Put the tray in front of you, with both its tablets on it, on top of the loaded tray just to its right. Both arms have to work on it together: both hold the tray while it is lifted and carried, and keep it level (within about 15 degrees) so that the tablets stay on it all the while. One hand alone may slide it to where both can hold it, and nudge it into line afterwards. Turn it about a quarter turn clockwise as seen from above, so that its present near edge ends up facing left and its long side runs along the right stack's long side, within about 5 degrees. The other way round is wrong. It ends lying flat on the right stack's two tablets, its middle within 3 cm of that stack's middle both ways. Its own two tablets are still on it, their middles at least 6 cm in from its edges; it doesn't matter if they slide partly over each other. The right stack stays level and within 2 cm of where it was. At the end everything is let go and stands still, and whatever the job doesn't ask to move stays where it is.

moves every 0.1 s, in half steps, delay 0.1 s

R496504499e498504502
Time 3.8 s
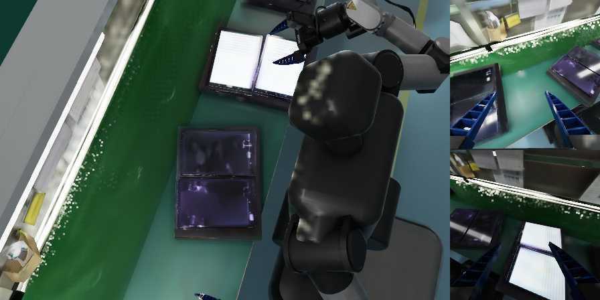C568 R534828478420559495493499600102e636782435 L469830280438559552565501576102e571806265

R483514495502494502500e489514508
R465526485505484505500e478530516
R448540476509476505500e466542526
R427550463511470506500e453552532
R411554450513464508500e439558536
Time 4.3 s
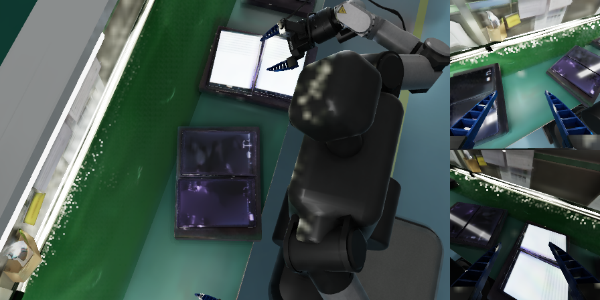C568 R524836474419557487478491597102e629789440 L469830280438559552565501576102e571806265

R398560435518456509500e426560540
R386560421522448511500e412558543
R382558410526444510500e398554545
R381554402532438511500e387546543
R384550397538434512500e379536542
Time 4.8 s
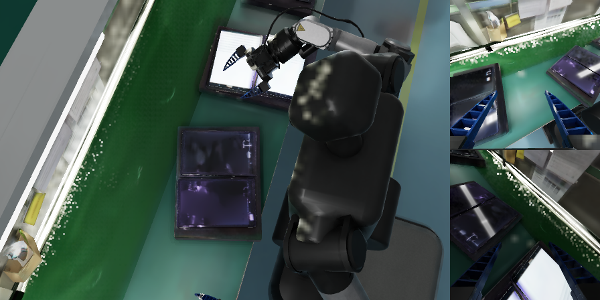C568 R497852454427557463438467571102e607802449 L469830280438559552565501576102e571806265

R390544398542432511500e375524539
R401540405547430513500e374512533
R412534419551430514500e377500528
R425530435553432512500e382488523
R432524454555434511500e389480518
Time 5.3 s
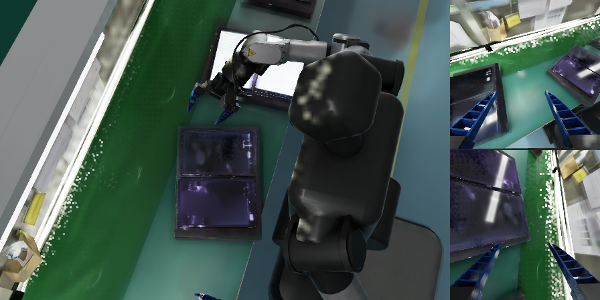C568 R475863433445569452419442510102e581806457 L469830280438559552565501576102e571806265

R439518471553440512500e401474514
R447512488548448510500e414470510
R456508501544456509500e430470507
R463504508538464508500e444472505
R473500510527474506500e460478502
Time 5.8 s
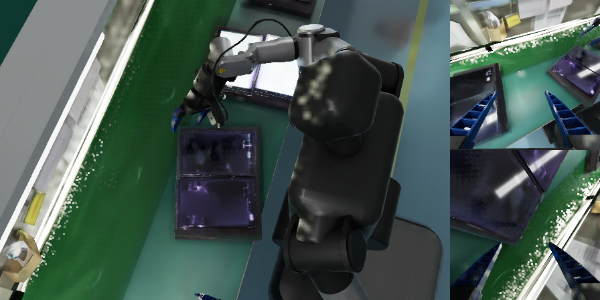C568 R462867429460584463435445447102e559800459 L469830280438559552565501576102e571806265

R483500509514486502500e476486502
R493500505506496499500e490494500
hold
hold
hold
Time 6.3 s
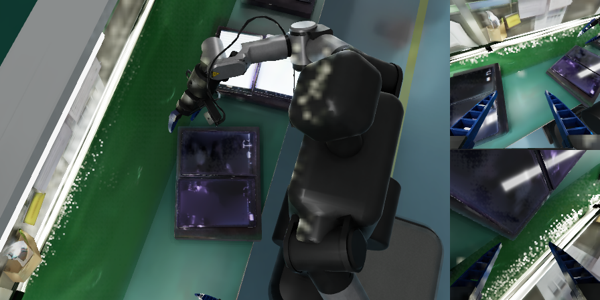C568 R459867430462587468441450436102e553797460 L469830280438559552565501576102e572806265

hold
L500506502e502500500
L505524507497500496500e509496503
L512550514494500491500e519492503
L522572525492500489500e528488508
L536590535492500487500e536486510
L550602545492502485500e543482513
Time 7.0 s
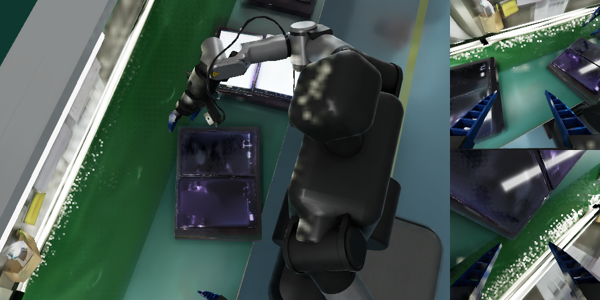C568 R459867430462587468441450436102e553797460 L471842283441564549565501576102e575804266

L564606555490504487500e547476515
L576602567492506489500e552472518
L589594577494506489500e552470520
L595580586494508491500e552466522
L598564594499508494500e551464524
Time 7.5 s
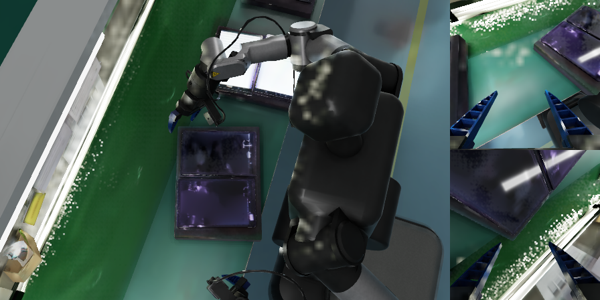C568 R459867430462587468441450436102e553797460 L491869301450574545568502573102e588797270

L597546598501506496500e549462525
L592528594504504497500e545460525
L580510592506504501500e540462524
L568500582506502501500e534466523
L554492568506502501500e528470520
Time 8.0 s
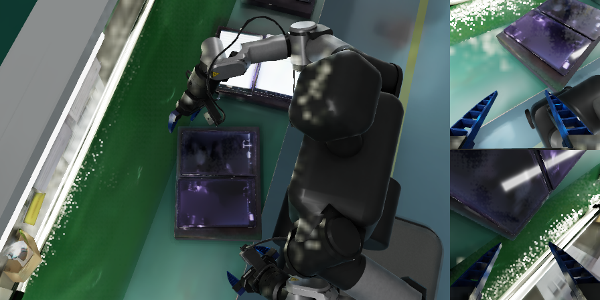C568 R459867430462587468441450436102e553797460 L510875322451573548571501570102e598789276

L539490550504500501500e521478515
L523492531e511486508
L510496513e505494503
hold
hold
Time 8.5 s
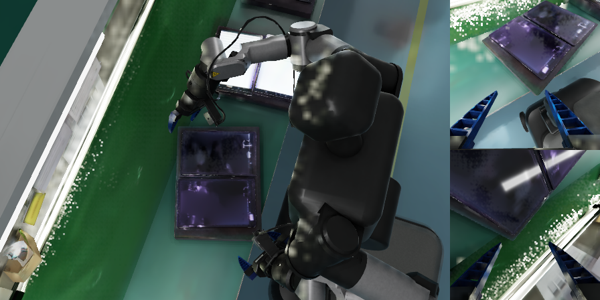C568 R459867430462587468441450436102e552797459 L517873331451571550572500570102e602785278

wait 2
R500512502513502490500 L504502510502500500500
R500524502523504478500 L505506519504502497500
R495524495526500475500 L508508525506502497500
R494524499526500475500 L506508523506502497500e491512491
R496524499526502475500 L508510523505504495500e488512490
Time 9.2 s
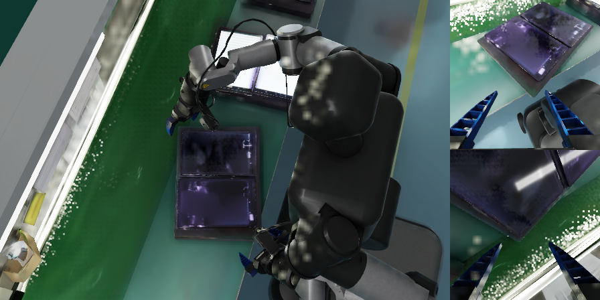C568 R459872431477596485433473431102e541795453 L518875335453571553572496570102e601786279

R496526501528504473500 L508512523504504497500
R496526501524502476500 L507514521504504497500
R496524501521502480500e436470440 L507516521504504497500
R498526502513502490500e461478462 L505518517
R493522507506500497500 L505518515504502497500
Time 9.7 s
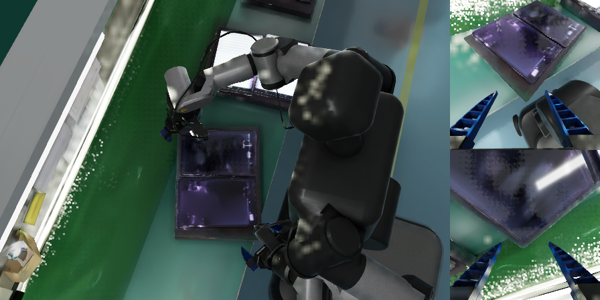C568 R458879431494600504429499430102e526790440 L520879339456570556574493567102e599790278

R501516506 L500510510e486510488
R500512502 L495512507
R500514500 L495516509
R502516500 L493518509
R502514502 L493516509
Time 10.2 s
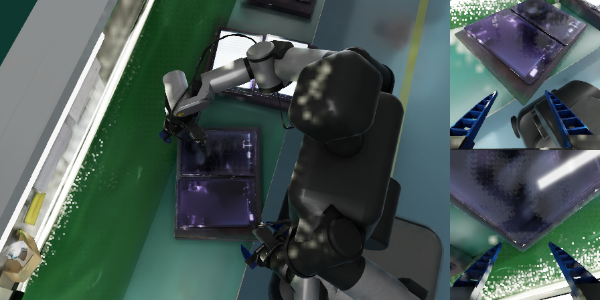C568 R458882431495600505429500430102e524790437 L520882341457570557574491567102e597793277

R502512502 L493514507
R502512502 L493512507
R502512502 L493510507
R503510504 L495510507e486510490
R502510502e496492501 L495508507e486508488
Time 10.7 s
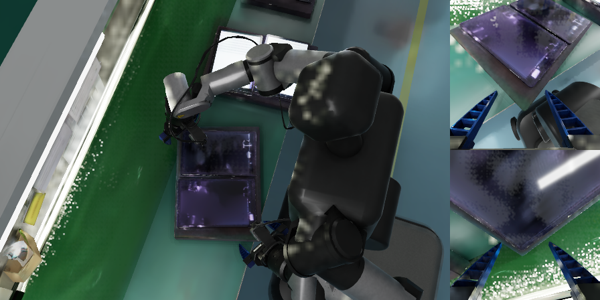C568 R458885431495600505429500430102e524790436 L518885342456570557573491567102e595796278

R504510499500500500494e496494503 L499508506498502500494
R503506508504498499494 L499506504498500500494
R505506503502500500490 L499506504500500500490e491506493
R504506499500500500493 L498506502500500500493e488506488
R506508497 L498506502
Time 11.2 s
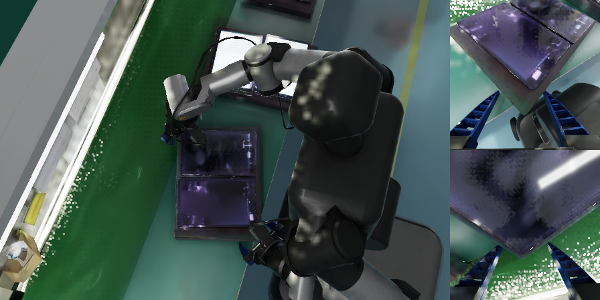C568 R459886431495600505429500430091e524790436 L517887343456570556573491567091e593797277

R508508499 L499506504
R508508499 L499506504
R506508499 L499506504
R506508499 L497506505
R506508499 L497506505
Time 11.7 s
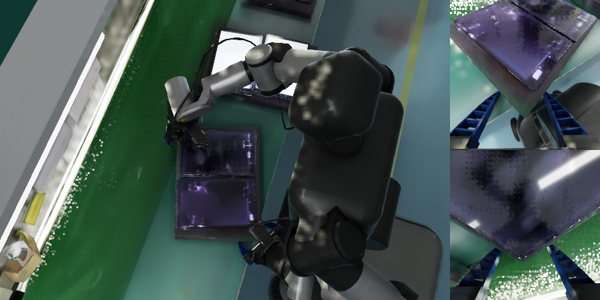C568 R460888430495600505429500430091e524791436 L517888344457570556574492567091e592798277

R508508497 L497506505
R506506497 L496504503
R500500500 L500500500
hold
hold
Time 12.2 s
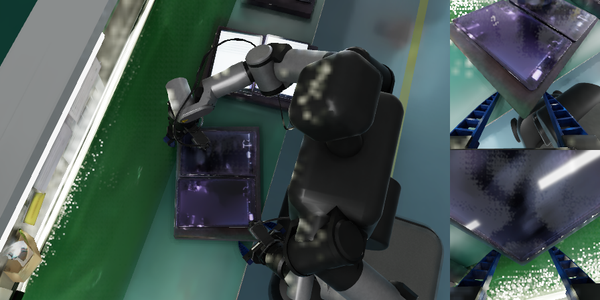C568 R460888430495600505429500430091e525791436 L517888344457570557574492567091e592799277

hold
hold
R504500499
R506500499 L500500498
R508500499 L499500496500502498500
R510502498
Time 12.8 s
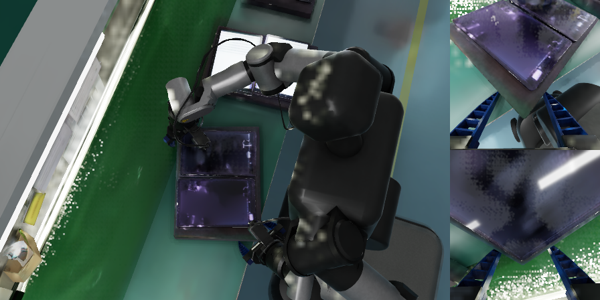C568 R460888430495600505429500430091e525791436 L517888344457570557574491567091e592799277

R508502499500502500494 L498500498500502500494
R508502499500502500494 L498498500500502500494
R506502497500500498488 L498498500500500502488
R503502495500498498488 L496500501500500502488
R501502492498500500488 L494500499500500502488
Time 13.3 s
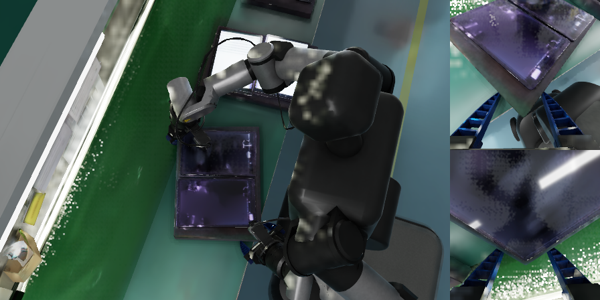C568 R461888431495600506428501430080e526791438 L518888344458570557574490566083e591798276

R501502492498500500488 L493500497498500502488
R500502490498498500488 L493498497498500502494
R500502490498498500494 L494498499500500500494
R500502490498500500494 L494498499500500500494
R500502490498500500494 L494498499500500502504
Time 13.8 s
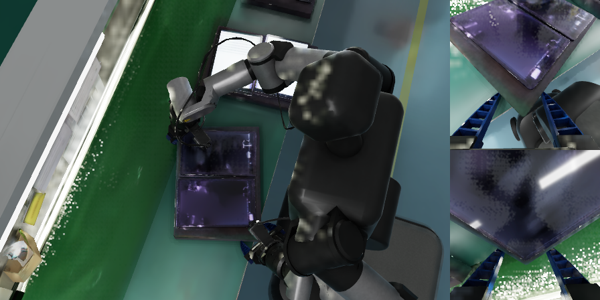C568 R461888431495600506428501431079e526791438 L518888344458571557575491566082e591798276

R502502489498498500504 L494498499
R502502489 L494498499
R502502489 L494498499
R502502489 L494498499
R502502489 L494498499
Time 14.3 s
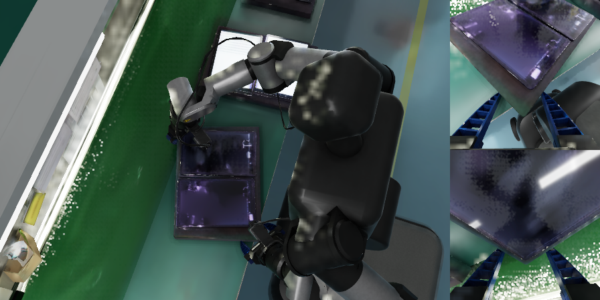C568 R461888431494600506428500431078e526791438 L518888344458571557575491566081e592798276

R505502491 L496496503
R507502491 L497492507
R508502489 L493488509
R510502486 L490484512
R510498486 L486478514
R510496484 L483472519
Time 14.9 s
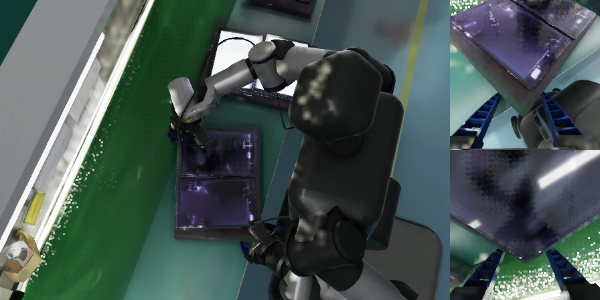C568 R462887430494600506428500431078e527791439 L518888343459572556575491566081e593798277

R506486485 L481462519505498503500
R506478485 L481454519505496505500
R503472481 L479450518507496505500e503490491
R501470480e492476513 L478448516507498505500e497492484
R501470480e490474514 L481448519507500505504
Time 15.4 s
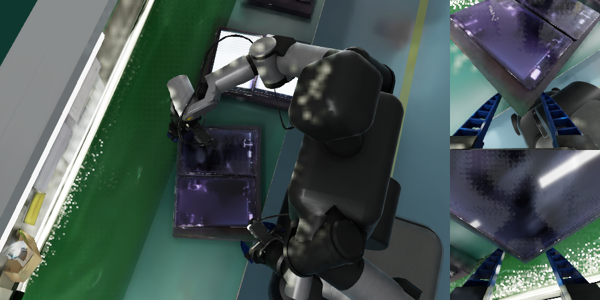C568 R462882431494600507428501431077e527790442 L517883343459573555574491567080e595796278

R499470482 L483448521507500505500
R500470478 L484450517507500505500
R502476475 L484456517507500505500
R509482482493504497500 L476460516505504505500
R519484491493508497504e504480522 L470462515505510505500
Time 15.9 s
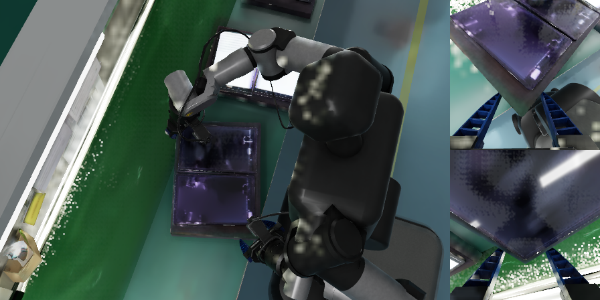C568 R462875431495600507427501432077e526785446 L516876342460573555575491566080e594794275

R522484496494512499500e504476528 L464460514507514507500e458514454
R522484496496510499500 L464458516509514505500e452514451
R521484495493508497500 L466458516507514505500
R514490488493504497500 L475466518507508505500
R516496489494506499500 L475472520507508505500
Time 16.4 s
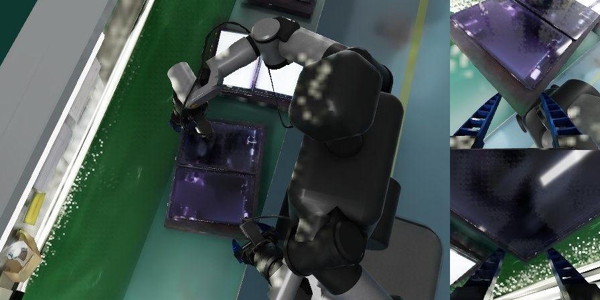C568 R467872435497600506420501440076e528781452 L511872341466573559581492557080e585796266

R523498494494510499500e507482521 L473476521509512505500
R526498496493512497500e508478523 L469476521509514505500
R524496496494510499504 L467476522507514503500
R521496493494510499500 L469476519507512505500
R525500492494510499500 L473478521507512505500
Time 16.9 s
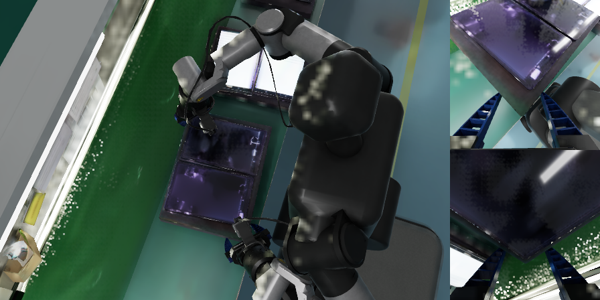C568 R472872439498600506414501450075e532778457 L506871341473573563587491548080e575799260

R525500492492510499500 L473480523507512503500
R525500494492510499500e511482518 L474478527507514503500
R525498492492510499500e509478519 L474480525509514503500
R523496492494508499500 L474480527509514503500
R512496486494504499500 L481480523507508503500
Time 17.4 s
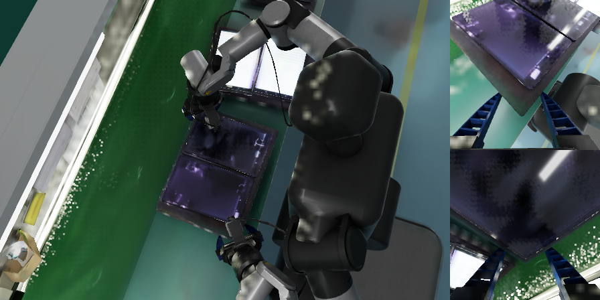C568 R478872443499600504409501459075e535775462 L502871341479573565592491539079e565801256

R514498486494504499500 L486482525507508503500
R520498489494508499500 L484482529506510501500
R525498494492510499500 L481482531506512501500
R523498492492510501500 L481480531508512501500
R523498490492510501500e515484516 L481482531508512501500
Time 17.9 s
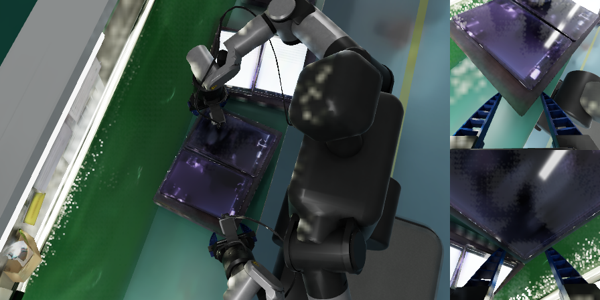C568 R485872446501600503405501468075e540774466 L497871343486573567595491530079e556803255

R516498489492508501500e510484513 L484482529506510501500
R517496491494506501500 L487482532508510501500
R517496491494508501500 L487482534508512501500
R521498493492508501500 L490482536506512501500
R519498493492508501500 L490482536506512501500
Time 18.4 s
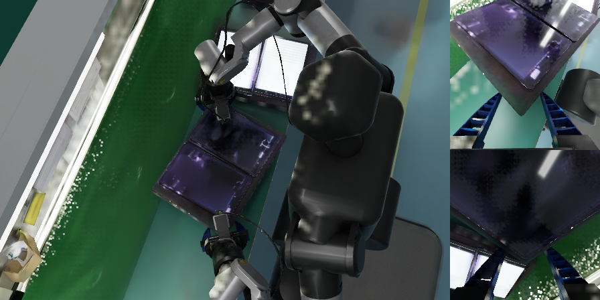C568 R491872450501600501403501477075e544771469 L494871346492573568597492521079e547804256

R519498493492508501500 L490482536506512501500
R519496491492508501500 L489482534506512501500
R510496486494504501500 L495484531506508501500
R508496489494504501500 L495484533506508501500
R513496492492506503500 L494484537506510499500
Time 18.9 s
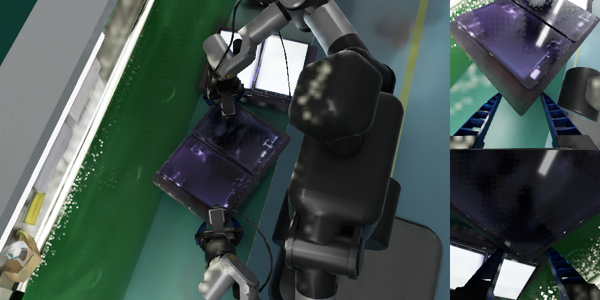C568 R496872453502600500401502484074e550769473 L491871349497573568599492513079e539806258

R517496495492508503500 L495482541508512499500
R515496495494508503500 L497484541508510499500
R515496495494508503500 L497484541508510499500
R514496496492508503500 L497482543508510499500
R509496492492506503500 L500482538508508499500
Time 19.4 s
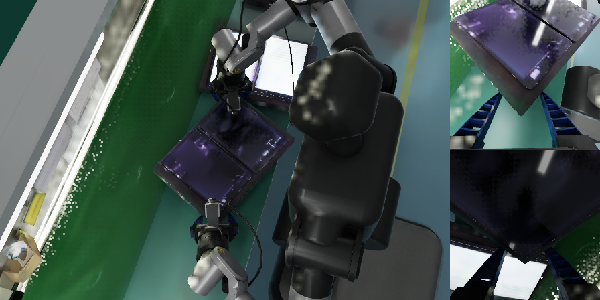C568 R503872457501600498400501493074e555767475 L488871354503573568600492504079e532808261

R507496495494504503500 L502484538508508499500
R510494496494506503500 L503486542506510499500
R512494498494506503500 L501484544506510499500
R512496498492506503504 L501484544506510499500
R512496498492506503500 L503484544506510499500
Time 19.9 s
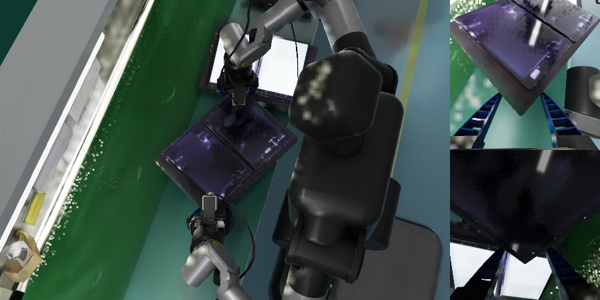C568 R508872460501600496400501499074e560765477 L487871359507573568600492499079e527810265

R512496500494508503500 L503484546508510499500
R508494497494506503500 L504484540508508499500
R508494497494504503500 L507484541506508497500
R508496501497504505500 L507484545506510497504
R509496503497506505500 L508484547508510499500
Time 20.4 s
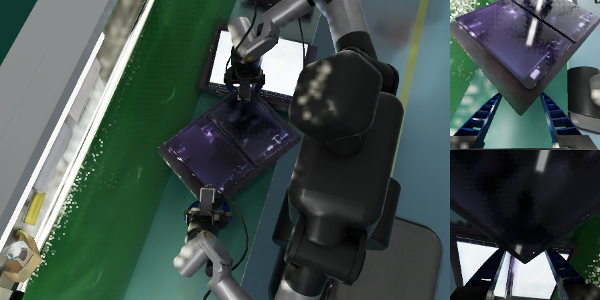C568 R513872464501600495400502506074e565763479 L486871364511573568599492492078e522811269

R509496503497506505500 L510484547508508499500
R511496502496506503500 L512484547506508497500
R509496503496506503500 L510484547506510497500
R504496499497504505500 L509484541506508499500
R504496499497504505500 L513484542506508499500
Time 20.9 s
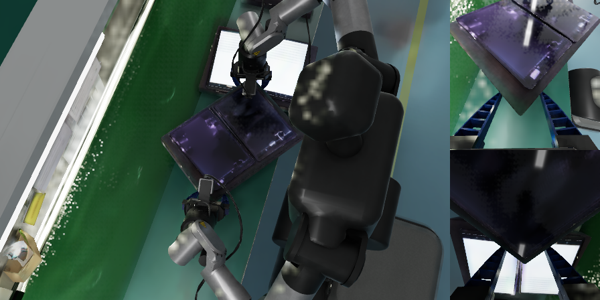C568 R519872469501600495401501512074e569760480 L485871371515573567599492486078e517813275

R507496503496504503500 L514486546506508497500
R509496505496504503500 L514486548506508497500
R507496505497504505500 L514484548506508499500
R507496505497504505500 L514484548506508499500
R509496505497504505500 L514484548506508497500
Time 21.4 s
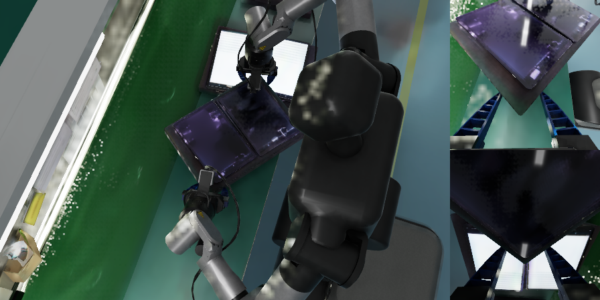C568 R524872474501600495401501517074e573757480 L485871378519573566598492481078e513814281

R504498501497504505500 L513484542506508497500
R502498502496504503500 L515484542506508497500
R505496505496504503500 L518484546506508497500
R506496511497504505500 L518482552508508499500
R506498511497504505500 L518484552508508499500
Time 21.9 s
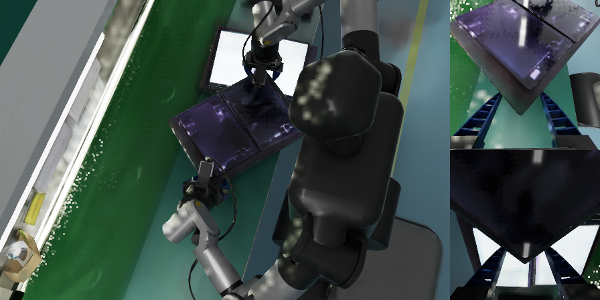C568 R529872479500600495402501521073e576755481 L486871384522573565597491476078e510814287

R506498509 L518484550506506497500
R504498510499504504500 L518482550506506497500
R501498506 L518482546508506499500
R501498506496504503500 L520484545508506499500
R502498510496504503500 L520484547506506497500
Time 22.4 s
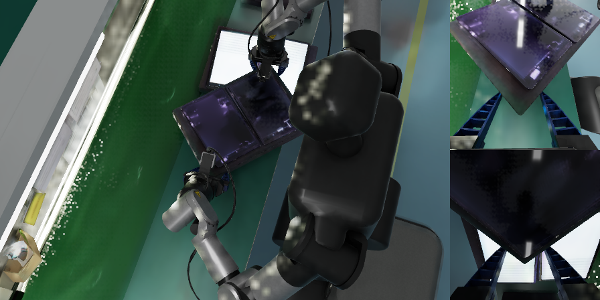C568 R533872483500600495403501524073e579753481 L487871390524573564596491474078e508815293

R504496514497504505500 L520480551506508497500
R504496514499504504500 L522480551506508499500
R502498514 L522482551506506499500
R502498512499502504500 L522484549506506497500
R499498508497504505500 L521482545508506497500
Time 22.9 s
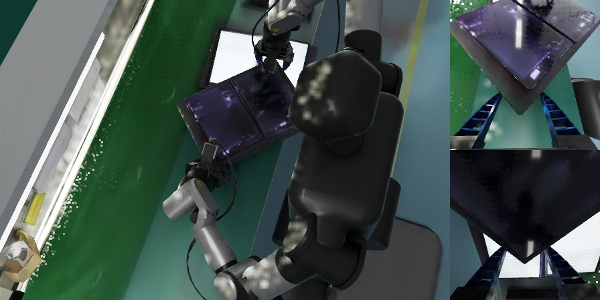C568 R538872489500600495404501528073e581751480 L488871398526573563595491470078e506815299

R500498510 L521482545508506497500
R500498514 L524482549506506497500
R501496516501502504500 L524480551506506497500
R500496514499504504500 L524480549508506499500
R500498514 L526482548508506499500e488490526
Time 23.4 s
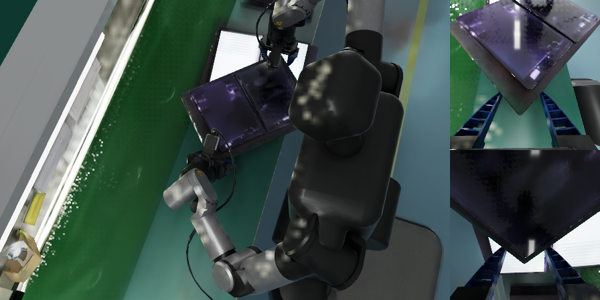C568 R543872494499600494405501530073e583750480 L490871405528573562594491467078e505814306

R501498516498504502500 L526482550506506497500e484488527
R498496511 L523480545506506497500
R496498513 L525480545506506497500
R498498514499502504500 L526480548506506497500
R499498516 L526482548508504497500
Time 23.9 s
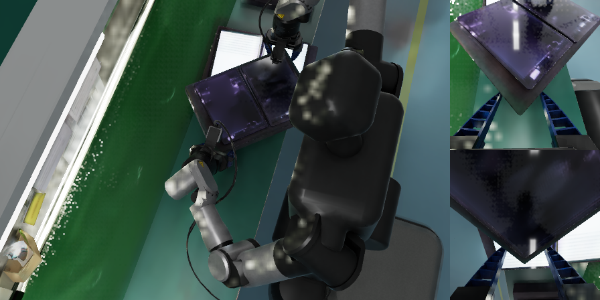C568 R547872499500600494405502532073e584750480 L492871411530573562593491465078e503812311

R497498517 L528482548508504499500
R497498517499502504500 L528482548506504497500e488486528
R499498516 L526482548506506497500e484482529
R496500511499502504500 L523482545506506497500
R496502513 L525484545506504497500
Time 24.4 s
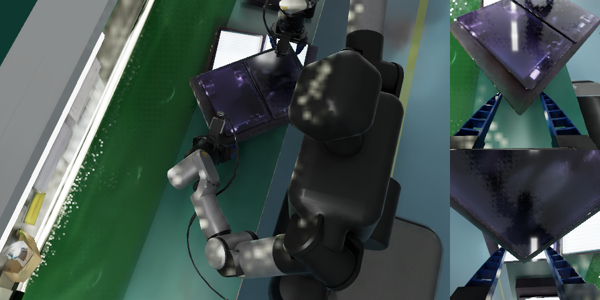C568 R551872505499600494406501534073e584751480 L494872418531573561593491463078e501810317

R496506515498502502500 L529486544506504497500
R497506517 L530488546506504497500
R496506515 L528490546506504499500e493484530
R498506514499502504504 L528488546506504499500e491482530
R497508509 L527488540506504497500
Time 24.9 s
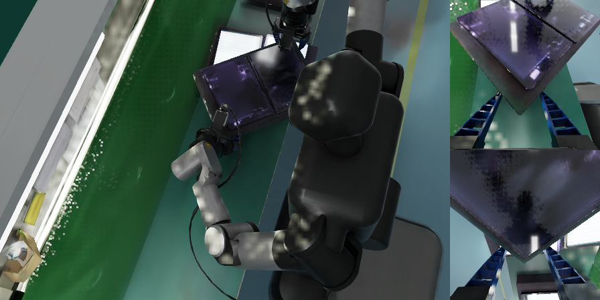C568 R554873512499600495406501535072e584753480 L497873425532572561592491463078e501808323

R495506509 L527488540506504497500
R496504511 L527486540506504497500
R493504509 L524484539506504497500
R492504503 L525484532505502495500e493484519
R487506494 L522486521505502495500e489486508
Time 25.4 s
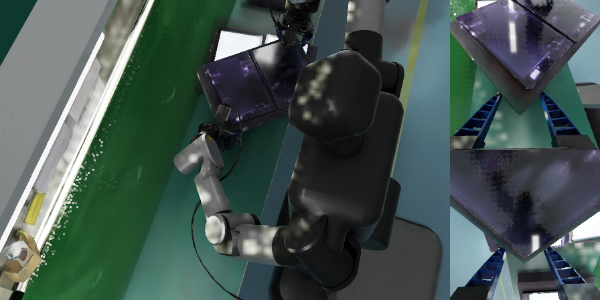C568 R557875516499600495406501535072e584756480 L499875430532572561592492461078e501806329

R479508485 L514490510
R477508483 L511492506
R480506487 L513492508
R479506485 L513494504
R477506485 L511496504e491494495
